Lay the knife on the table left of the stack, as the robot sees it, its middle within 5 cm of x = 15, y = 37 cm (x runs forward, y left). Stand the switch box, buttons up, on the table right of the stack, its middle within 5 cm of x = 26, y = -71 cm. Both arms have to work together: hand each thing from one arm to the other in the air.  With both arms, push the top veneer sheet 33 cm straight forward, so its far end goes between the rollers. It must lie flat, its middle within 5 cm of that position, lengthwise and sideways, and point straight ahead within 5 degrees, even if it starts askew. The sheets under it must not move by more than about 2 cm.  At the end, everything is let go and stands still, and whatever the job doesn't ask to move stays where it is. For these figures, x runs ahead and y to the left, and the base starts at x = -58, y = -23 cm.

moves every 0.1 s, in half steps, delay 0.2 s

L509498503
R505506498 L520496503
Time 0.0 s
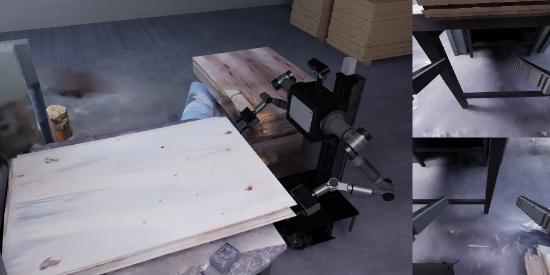C534 R549845777427563473465499594092e666824821 L596841580413536468466503594092e735821596 E500526

R505506498 L533496508
R504504499 L543494511
R504504499 L537496509
R504504499 L527496508
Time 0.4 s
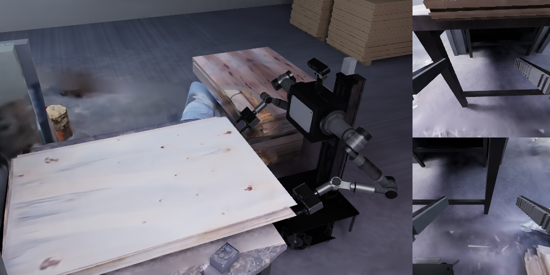C534 R549845777427563473465499594092e666825821 L601840583412536468467502594092e739818599 E500526

L514498503
L507502498
L503502497
L501502496e500498494
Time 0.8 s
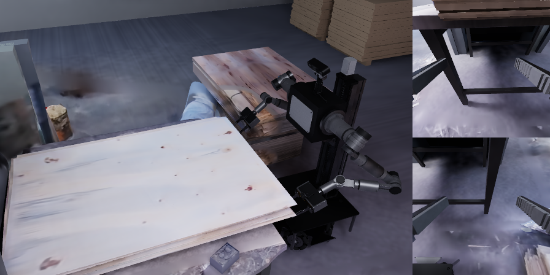C534 R549845777427563474465499594092e666824821 L605839584412536468467502594092e744815602 E500526

L501500496e499498491
L501500496
hold
R500486500e498486499 L501486498e499486497
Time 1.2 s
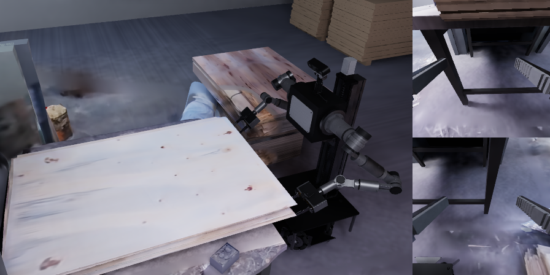C534 R549845777427563474465499594092e666824821 L605839584413536468466502594092e744814602 E500526

R500472500e498472499 L500472500e499472497
R500464500e498464499 L500464500e499464497
R500464500e500464500 L501464498e499462497
R500464500e500464500 L501464498e501462498
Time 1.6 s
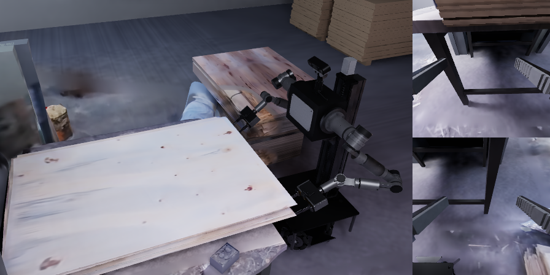C534 R549842777428564474465499594092e666821821 L606836584413536468466502594092e744811602 E500526

R500464500e498464499 L500464500e498464499
R500464500e500464500 L500464500e499464497
R500464500e500464500 L500464500e499464497
R500464500e500464500 L500464500e499464497
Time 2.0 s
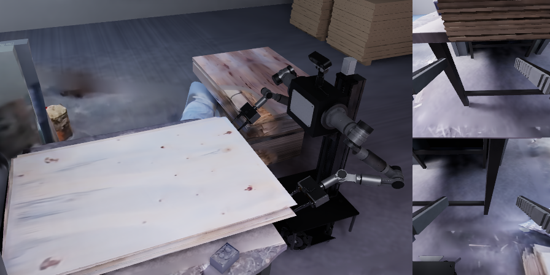C534 R549835777428564474465499594092e666814821 L606829584413536468466502594092e744804602 E500526

R500464500e500464500 L501462498e500464500
R500464500e500464500 L501462498e500462500
R500464500e500464500 L498464499e499464497
R498464499e498464499 L500464500e499464497
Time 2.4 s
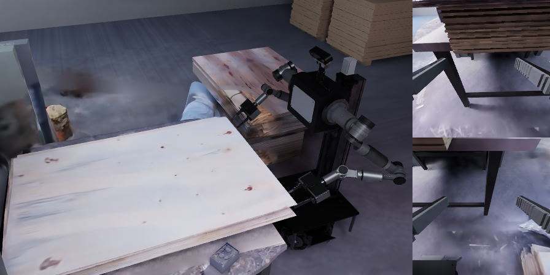C534 R549829777428564474465499594092e666808821 L605823584413536468466503594092e744798602 E500526

R500464500e500464500 L500464500e501462498
R500464500e500464500 L501464498e501462498
R500464500e500464500 L501464498e501464498
R500464500e500464500 L500464500e501464498
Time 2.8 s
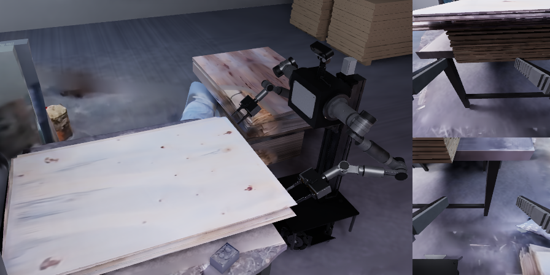C534 R549821777428564473465499594092e666800821 L605815584413536468466503594092e744790602 E500526

R500464500e500464500 L500464500e499464497
R500464500e500464500 L500464500e499462497
R500464500e500464500 L500464500e501464498
R500464500e500464500 L501464498e501464498
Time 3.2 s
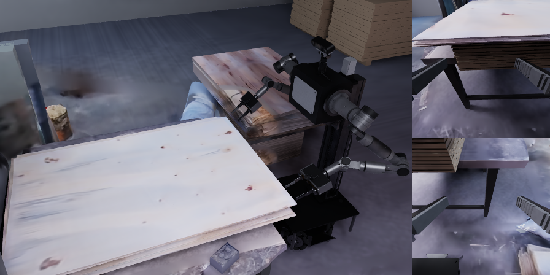C534 R549814777428564473465499594092e666793821 L605808584413536468466503594092e744783602 E500526

R500464500e500464500 L501464498e501462498
R500464500e500464500 L500464500e499462497
R500464500e500464500 L500464500e499464497
R500464500e500464500 L500462500e501464498
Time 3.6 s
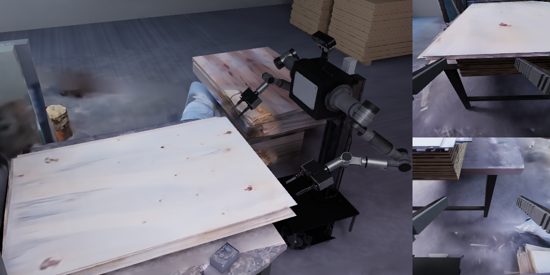C534 R549807777428564474465499594092e666786821 L605801584413536468466503594092e744776602 E500526

R500464500e500464500 L500464500e500464500
R500464500e500464500 L501464498e501464498
R500464500e500464500 L501464498e499462497
R500464500e500464500 L500464500e499462497
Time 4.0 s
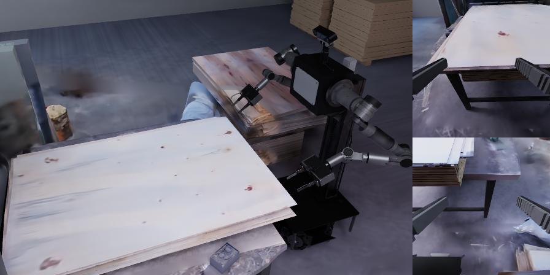C534 R549800777428564474465499594092e666779821 L605794584413536468466503594092e744769602 E500526

R500462500e500464500 L500464500e499464497
R500476500e500476500 L500476500e499476497
R500490500e500490500 L501490498e500490500
Re500496500 Le500498500
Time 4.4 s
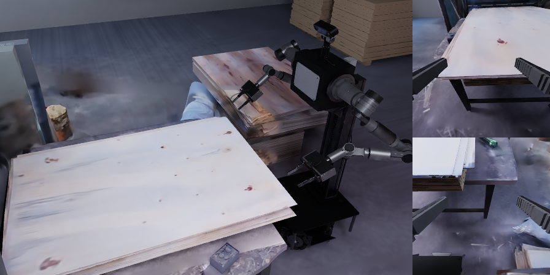C534 R549794777428564473465499594092e666773821 L605787584413536468466503594092e744763602 E500526

Re500496500 Le499498497
Re500496500 Le499498497
Re500496500 Le499498497
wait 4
B505500500
B510500500
B515500500
B518500500
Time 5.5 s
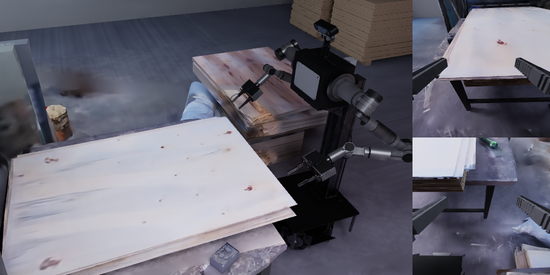C534 R549793777428564473465499594092e665772821 L605786584413536468466503594092e744762602 E500526

B518500500
B518500500
B518500500
B518501500
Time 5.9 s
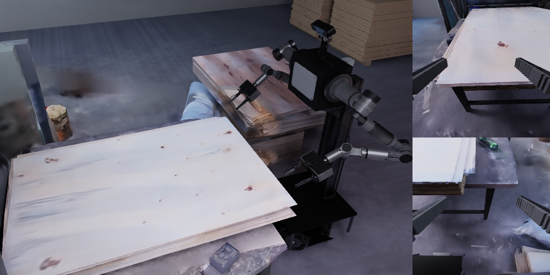C534 R545793775428564473465499594092e661772819 L601786582413536468466503594092e740762600 E500526

B518501500
B518501500
B518501500
B519501500
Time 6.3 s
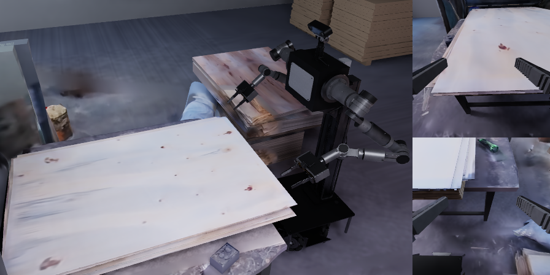C534 R541793774428564473465499594092e658772818 L597786581413536468466503594092e736762599 E500526

B519501500
B519501500
B518501500
B518501500
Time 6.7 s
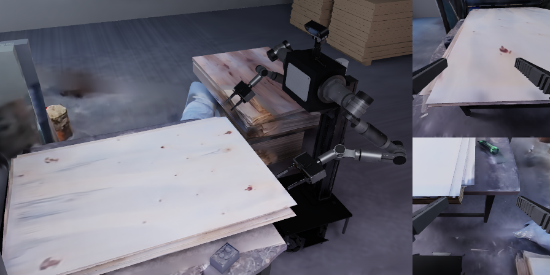C534 R536793772428564473465499594092e652772816 L592786579413536468466503594092e731762597 E500526

B518501500
B518501500
B518501500
B518501500
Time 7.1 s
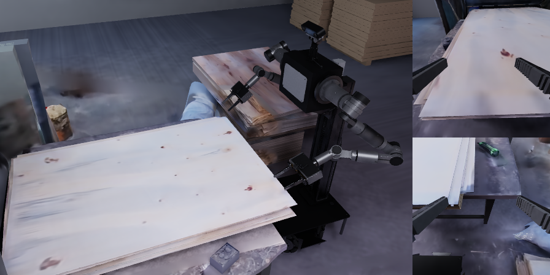C534 R531793771428564473465499594092e648772814 L587786577413536468466503594092e726762595 E500526

B518501500
B519501500
B519501500
B519501500
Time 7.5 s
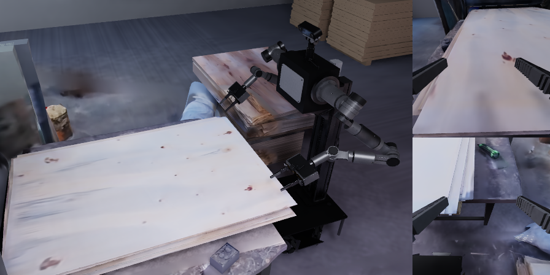C534 R527793769428564473465499594092e643772813 L583786576413536468466503594092e721762594 E500526

B518501500
B518501500
B518501500
B518501500
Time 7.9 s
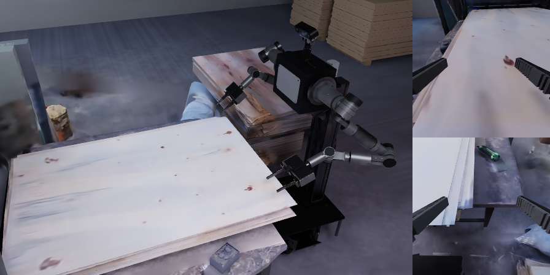C534 R522793767428564473465499594092e638772811 L578786574413536468466503594092e717762592 E500526

B518501500
B518501500
B518501500
B518502500
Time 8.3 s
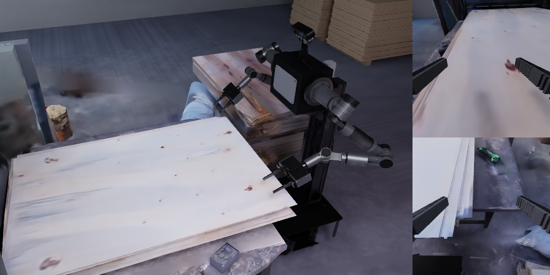C534 R518793766428564473465499594092e634772810 L574786572413536468466503594092e712762590 E500526

B519502500
B519502500
B519501500
B518501500
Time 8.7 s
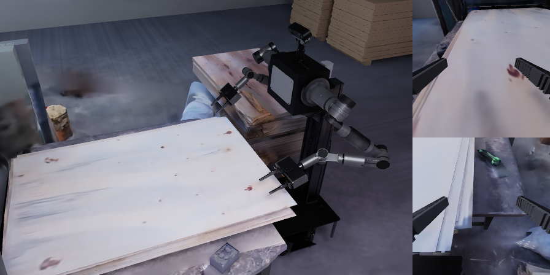C534 R513793764428564473465499594092e629772808 L569786570413536468466503594092e708762588 E500526

B518501500
B518501500
B518501500
B518501500
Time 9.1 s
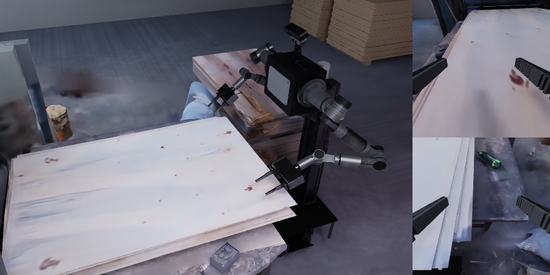C534 R509793762428564473465499594092e625772806 L564786569413536468466503594092e703762587 E500526

B518501500
B518501500
B518501500
B519501500
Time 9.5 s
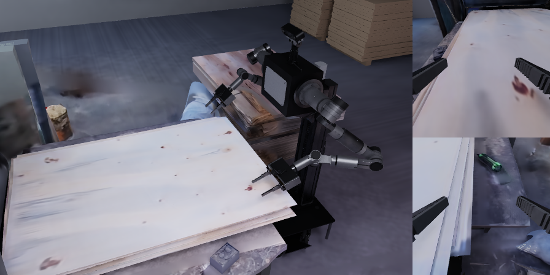C534 R504793760428564473465499594092e620772804 L560786567413536468466503594092e699762585 E500526

B514501500
B509501500
hold
hold
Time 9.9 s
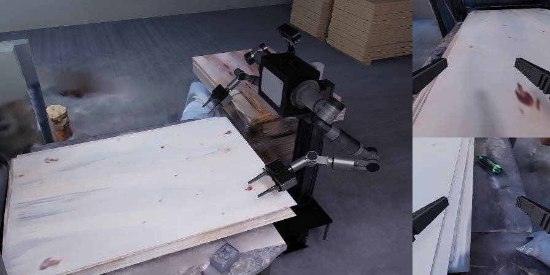C534 R500793759428564473465499594092e616772803 L556786565413536468466503594092e695762584 E500526

hold
hold
R487500500500496500480
R475500499501492498480
R450498497503484497488
